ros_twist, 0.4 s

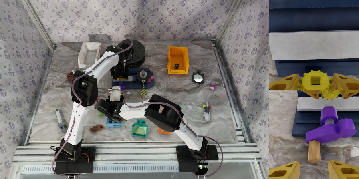R 313 105 39, 86 1 -50, 1 -100 1, 29. L 416 82 64, 6 -1 -100, 0 -100 1, 32. Camera -161 -6 947, 49 1 -87, -1 -100 -1

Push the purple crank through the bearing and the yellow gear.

right_twist: {linear: {x: 0.029, y: 0.005, z: -0.024}, angular: {x: 0.00, y: 0.02, z: -0.02}}
right_gripper: {position: 0.029}
left_twist: {linear: {x: -0.004, y: 0.006, z: -0.011}, angular: {x: 0.03, y: 0.05, z: 0.00}}
left_gripper: {position: 0.020}
